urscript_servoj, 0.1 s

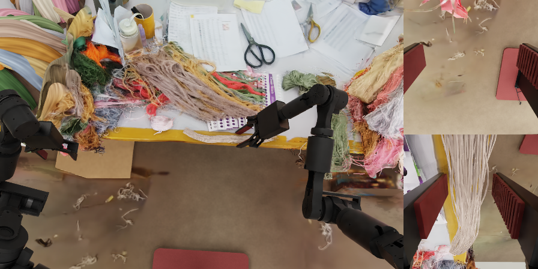R joints -55 98 124 -86 24 114 93, 506 -106 22, -4 50 -87, -100 -9 0, 45. L joints 51 71 -96 -112 -47 143 -50, 369 483 103, -2 2 -100, 4 -100 -2, 86. Camera 28 28 1133, 40 1 -92, 6 -100 2
servoj([-0.9592, 1.7183, 2.1644, -1.4962, 0.4119, 1.9973, 1.6284]) # right
rq_move(121) # right
servoj([0.8978, 1.2347, -1.6823, -1.9612, -0.8263, 2.4941, -0.8662]) # left
rq_move(0) # left

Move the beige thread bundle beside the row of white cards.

servoj([-0.9636, 1.7191, 2.1635, -1.4948, 0.4143, 1.9922, 1.6262]) # right
rq_move(112) # right
